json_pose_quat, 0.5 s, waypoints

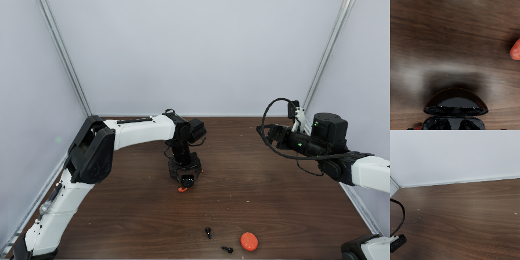R 353 -241 226, 82 52 -25, 40 -82 -41, 95. L 305 32 37, -7 -14 -99, 17 -98 13, 66. Camera -169 2 654, 77 0 -63, 0 -100 0
{"right": {"position": [0.353, -0.241, 0.226], "rotation": [0.294, -0.788, -0.050, -0.539], "gripper": 0.095}, "left": {"position": [0.305, 0.032, 0.037], "rotation": [0.069, 0.993, 0.082, -0.043], "gripper": 0.066}}

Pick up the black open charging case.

{"left": {"position": [0.303, 0.034, 0.027], "rotation": [0.068, 0.993, 0.079, -0.048]}}
